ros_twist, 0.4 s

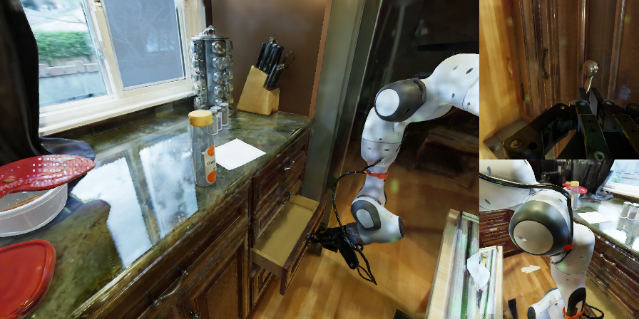R 449 -122 -449, 75 15 -65, 64 8 76, 10. Camera 205 604 338, 61 -63 -48, -72 -69 0

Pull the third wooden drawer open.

twist: {linear: {x: -0.093, y: -0.017, z: -0.002}, angular: {x: -0.02, y: 0.08, z: 0.00}}
gripper: {position: 0.000}
